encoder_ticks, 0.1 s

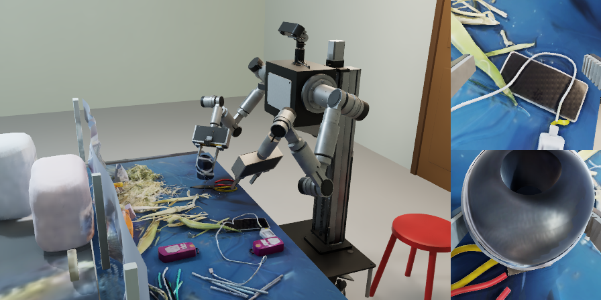R joints 132 -91 -115 -97 32 96 -11, 413 -33 121, 40 50 -77, 78 -63 0, 68. L joints -116 -69 86 -121 -69 121 35, 391 339 187, 15 -57 -81, -97 -25 0, 76. Camera 945 1678 845, -32 -88 -34, -94 34 0
3552,1013,738,940,2414,3141,1924,68,729,1263,3023,668,1266,3428,2448,76

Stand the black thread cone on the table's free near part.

3552,930,688,972,2355,3124,1948,27,729,1263,3023,668,1266,3428,2448,76
